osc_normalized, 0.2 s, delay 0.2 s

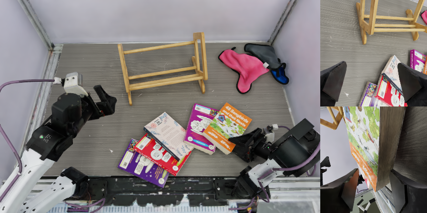R 165 -287 50, 62 67 -41, -34 -24 -91, 54. L 246 197 258, 89 -21 -40, -4 -92 39, 89. Camera -173 -11 966, 49 1 -87, -1 -100 -2

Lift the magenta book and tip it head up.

[0.008, 0.004, 0.130, 0.000, 0.000, 0.000, 1.00, -0.029, -0.266, -0.093, 0.209, -0.065, -0.275, -0.49]
